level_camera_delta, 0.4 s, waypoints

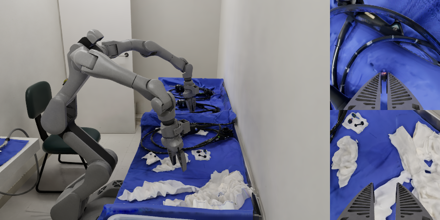R 64 719 1230, 20 96 17, 62 0 -78, 60. L 210 818 2219, 15 99 -6, -80 8 -59, 14. Camera 835, 0 34 94, 100 0 0

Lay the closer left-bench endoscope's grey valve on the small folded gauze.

R500500501500499500502 L502498500500499499492
